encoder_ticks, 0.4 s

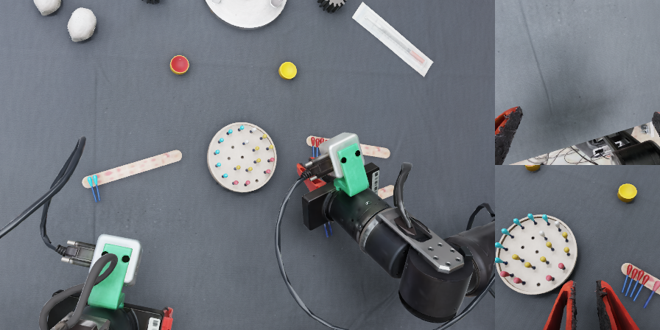R joints 3 150 -42 -79 -91 79, 355 -53 83, 59 30 -75, 40 -92 -5, 13. L joints -14 125 -19 38 86 -91, 198 193 122, 11 -23 -97, -23 -95 20, 99. Camera 300 191 719, 9 -24 -97, -3 -97 24
2083,3752,1568,1151,1009,2944,13,1888,3466,1837,2478,3031,1008,99

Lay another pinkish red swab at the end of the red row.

1955,3791,1523,945,1061,2841,13,1888,3466,1837,2478,3031,1008,99
